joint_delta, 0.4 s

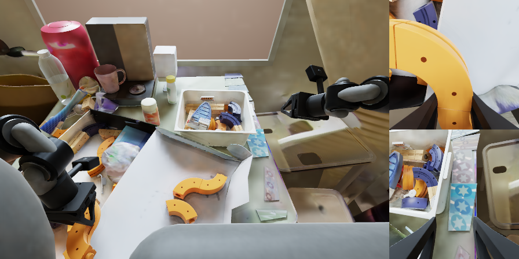R joints -87 60 -104 -96 115 5 6, 522 -241 224, 66 24 -71, 10 -97 -24, 41. L joints -76 88 -99 -116 109 57 18, 219 304 159, -18 -13 -97, -6 -99 14, 33. Torso joints 709. Base. Camera 63 62 608, 70 -1 -71, -1 -100 1

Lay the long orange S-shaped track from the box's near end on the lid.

R500500500500500500500501 L424448412454380509465495
